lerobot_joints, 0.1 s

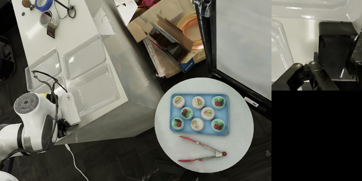R joints 26 20 14 -119 32 138 -106, 413 443 21, -21 38 -90, -87 -49 0, 49. Camera 465 -190 717, 16 39 -91, 9 -92 -38
{"j1.pos": 26.4, "j2.pos": 19.8, "j3.pos": 14.0, "j4.pos": -118.9, "j5.pos": 32.1, "j6.pos": 138.0, "j7.pos": -105.6, "grip.pos": 55}

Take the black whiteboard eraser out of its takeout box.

{"j1.pos": 26.9, "j2.pos": 19.0, "j3.pos": 13.7, "j4.pos": -119.5, "j5.pos": 31.0, "j6.pos": 138.2, "j7.pos": -104.7, "grip.pos": 40}
